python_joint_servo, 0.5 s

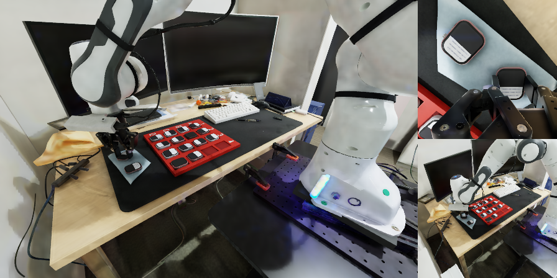R joints 36 40 -2 -102 0 140 84, 542 364 18, -1 -1 -100, 79 62 -1, 40. Camera -3 475 368, 61 -60 -52, -70 -72 1
arm.servo_j([0.621, 0.690, -0.034, -1.775, 0.007, 2.450, 1.473])
arm.gripper.move(0.040)

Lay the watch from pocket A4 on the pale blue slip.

arm.servo_j([0.621, 0.690, -0.034, -1.775, 0.007, 2.455, 1.473])
arm.gripper.move(0.056)
